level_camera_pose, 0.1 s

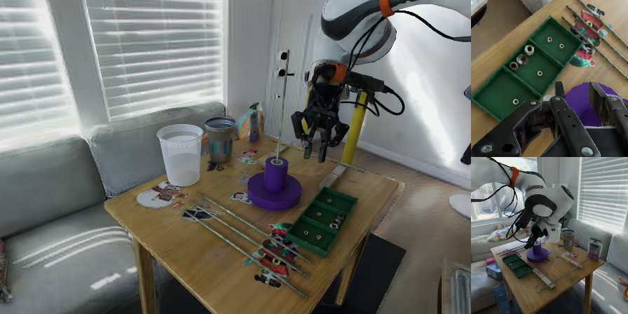R 186 296 551, -19 77 -61, -97 -24 1, 32. Camera 424, 1 48 88, 100 -2 0
R546574388481577439403476501032

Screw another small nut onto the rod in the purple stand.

R549576381486586451404476485032
